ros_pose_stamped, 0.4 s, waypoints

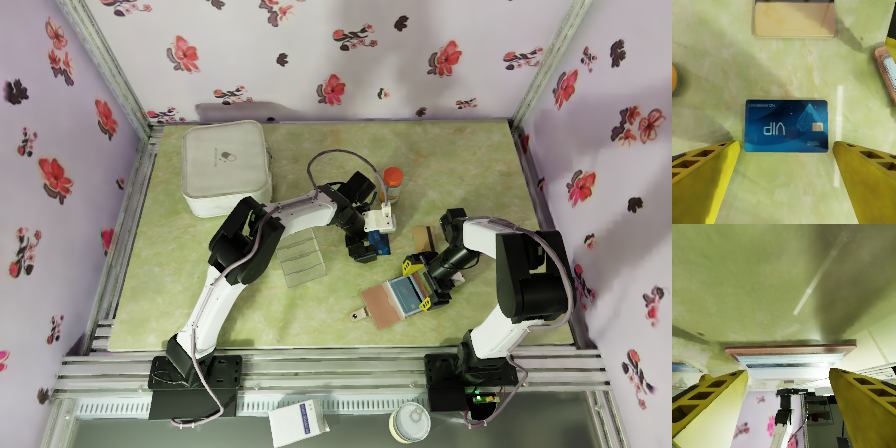R 192 -203 24, -19 51 -84, -94 -35 0, 79. L 335 -99 14, 2 -49 -87, -100 -6 1, 91. Camera -170 0 972, 50 -1 -87, -1 -100 0
right_pose: {position: {x: 0.1916, y: -0.2026, z: 0.0241}, orientation: {x: -0.789, y: 0.546, z: 0.231, w: 0.161}}
right_gripper: {position: 0.0795}
left_pose: {position: {x: 0.3347, y: -0.0993, z: 0.0142}, orientation: {x: 0.706, y: -0.662, z: 0.182, w: 0.176}}
left_gripper: {position: 0.0915}

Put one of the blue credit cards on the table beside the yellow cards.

right_pose: {position: {x: 0.1925, y: -0.2066, z: 0.0223}, orientation: {x: -0.792, y: 0.548, z: 0.224, w: 0.151}}
right_gripper: {position: 0.0796}
left_pose: {position: {x: 0.3344, y: -0.0995, z: 0.0367}, orientation: {x: 0.706, y: -0.662, z: 0.182, w: 0.176}}
left_gripper: {position: 0.0911}
